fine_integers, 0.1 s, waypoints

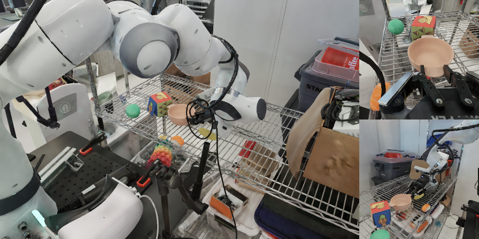R 671 -46 59, 16 85 -50, 98 -19 0, 46. Camera -96 -539 655, 67 49 -56, 59 -81 0
67142,-4582,5890,-17506,-14501,-10193,4553

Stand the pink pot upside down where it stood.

67045,-4627,6305,-17481,-14485,-10165,575
